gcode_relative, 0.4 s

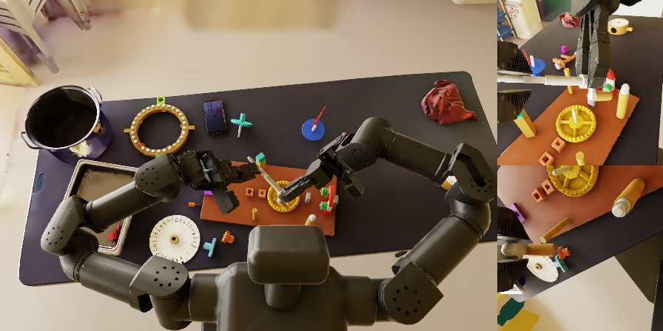R 321 -36 234, -23 66 -71, -76 33 56, 24. L 373 59 300, 34 -62 -71, -27 66 -70, 20. Camera -47 52 1351, 39 2 -92, 1 -100 -2

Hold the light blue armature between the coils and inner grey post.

T1 G91 G1 X1.7 Y-45.1 Z5.0 A-5.0 B-3.4 C2.9 S0.0
T2 G91 G1 X-28.7 Y36.0 Z-35.6 A-7.9 B19.5 C4.8 S71.6
